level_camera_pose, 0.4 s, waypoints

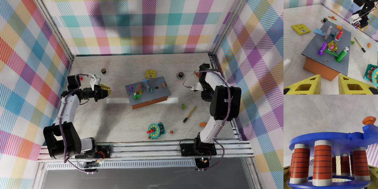R 445 876 502, 54 84 0, 37 -23 90, 77. L -192 748 457, 87 32 38, 49 -39 -78, 20. Camera 959, -1 87 49, 100 1 0
R611719376554584500537477590077 L452687364587532538549461422020

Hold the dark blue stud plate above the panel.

R595713382532592521546466582036 L452687364587532538549461422019
